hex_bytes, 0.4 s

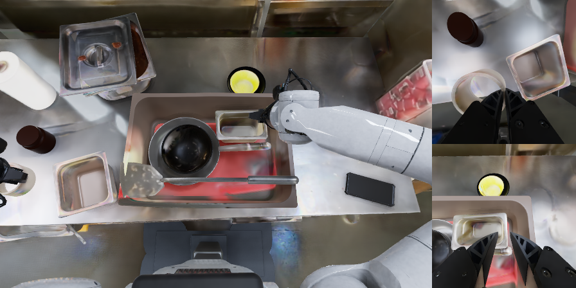R 175 673 309, 1 91 42, 100 0 -1, 25. L -516 665 116, 2 100 0, 99 -2 -12, 7. Camera 857, 2 95 32, 100 -2 0

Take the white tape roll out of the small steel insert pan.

800800800800800800BA8807680BE7851809732FFF
